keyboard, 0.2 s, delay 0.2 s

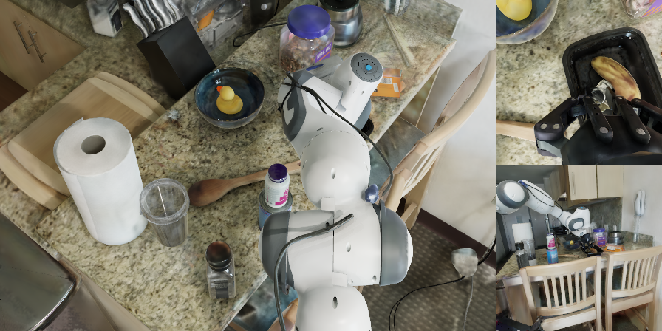R 171 1078 888, -18 92 35, 89 0 46, 30. Camera 1124, 0 82 57, 100 0 0

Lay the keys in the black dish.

> x29
